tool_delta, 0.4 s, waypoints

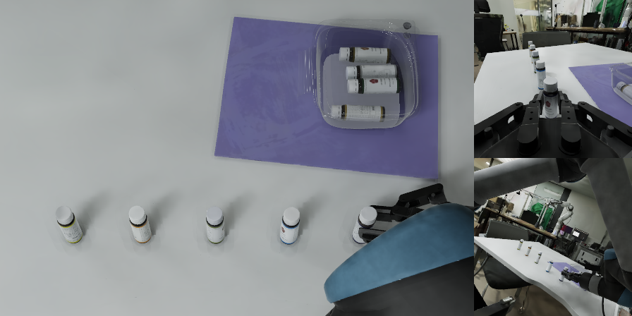R 184 952 414, -92 30 26, 27 0 96, 22. Camera 1007, 0 88 48, 100 0 0

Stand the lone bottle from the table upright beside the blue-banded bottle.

R498501499500500500482
